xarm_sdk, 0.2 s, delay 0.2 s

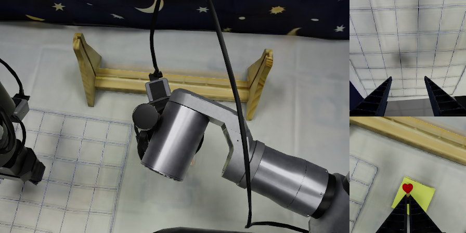R 381 43 41, 32 12 -94, 34 -94 0, 6. L 263 320 89, -8 1 -100, -11 -99 0, 65. Camera 137 14 876, 33 2 -94, 7 -100 0
right.set_servo_cartesian([380.7, 43.2, 41.5, -180.0, -19.8, 20.1])
right.set_gripper_position(51)
left.set_servo_cartesian([263.4, 319.8, 89.2, -179.9, 4.8, -6.2])
left.set_gripper_position(534)

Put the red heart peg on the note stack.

right.set_servo_cartesian([382.3, 43.1, 25.8, -180.1, -19.7, 20.1])
right.set_gripper_position(158)
left.set_servo_cartesian([263.4, 319.9, 89.1, -179.9, 4.9, -6.2])
left.set_gripper_position(541)
